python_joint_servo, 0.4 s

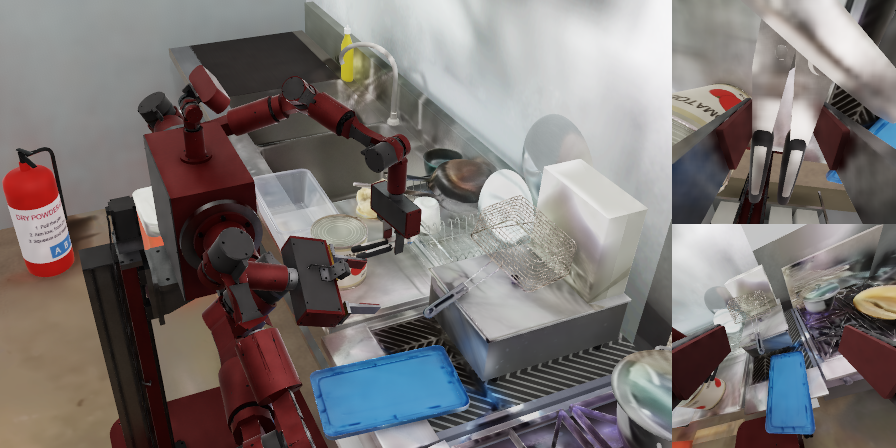R joints 129 11 -21 -140 126 107 85, 184 -500 437, 93 -2 -37, -15 -94 -32, 92. L joints -26 118 31 -48 -137 78 -72, 465 -68 166, 0 1 -100, 15 -99 -1, 45. Camera -265 -1450 1291, 31 76 -56, 92 -38 0
right.servo_j([2.254, 0.188, -0.375, -2.448, 2.206, 1.863, 1.475])
right.gripper.move(0.092)
left.servo_j([-0.452, 2.056, 0.542, -0.833, -2.393, 1.366, -1.265])
left.gripper.move(0.045)

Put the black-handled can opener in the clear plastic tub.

left.servo_j([-0.620, 1.969, 0.449, -1.036, -2.432, 1.367, -1.364])
left.gripper.move(0.000)
